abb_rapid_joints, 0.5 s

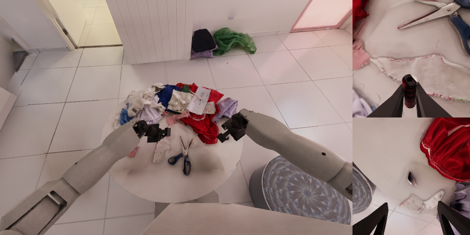R joints -22 -47 54 99 48 -8 78, 465 -236 129, 5 -8 -100, 82 58 -1, 65. L joints 12 44 -44 -94 -18 18 54, 462 163 95, 10 -41 -91, -99 5 -14, 16. Torso joints -226. Base. Head 0 62. Camera 162 60 894, 47 2 -88, 0 -100 -2
T_ROB_R: MoveAbsJ [-22.5,-47.2,54.0,98.5,47.6,-8.1,77.7], vmax, fine, tool0;
T_ROB_R: g_MoveTo 64.9;
T_ROB_L: MoveAbsJ [11.9,43.7,-44.0,-94.0,-17.8,18.4,54.3], vmax, fine, tool0;
T_ROB_L: g_MoveTo 16.1;
Set_torso [-226.1];
Set_base [0.0,0.0,0.0];
Set_head [0.0,61.9];

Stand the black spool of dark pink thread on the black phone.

T_ROB_R: g_MoveTo 66.0;
T_ROB_L: MoveAbsJ [1.0,48.2,-33.5,-97.3,-5.5,17.1,47.2], vmax, fine, tool0;
T_ROB_L: g_MoveTo 1.2;
